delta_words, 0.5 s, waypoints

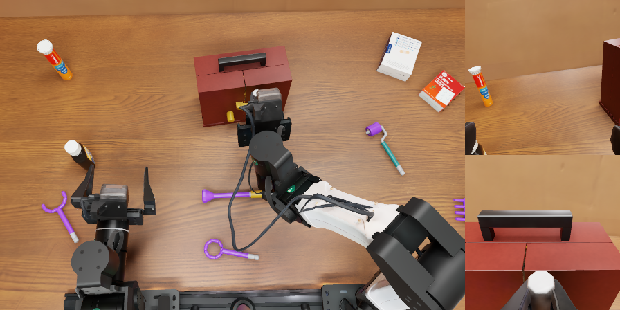R 48 720 367, -13 18 97, 99 -1 13, 15. L -217 719 207, -1 7 100, 99 15 0, 96. Camera 919, 0 95 32, 100 0 0

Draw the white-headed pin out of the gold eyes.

R right 2 near 9 tipleft 1 close 15 L right 0
